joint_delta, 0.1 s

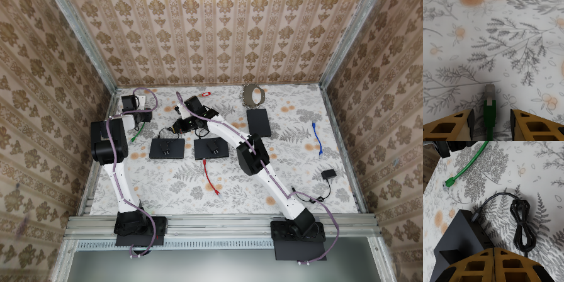R joints 41 159 144 -31 -32 21, 429 212 60, 7 78 -62, 60 -53 -60, 0. L joints 7 123 76 3 7 8, 539 382 38, 71 0 -70, 0 -100 -1, 31. Camera -161 -9 975, 50 5 -86, 4 -100 -3

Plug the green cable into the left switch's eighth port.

R500502497499501499500 L502509507501503503499
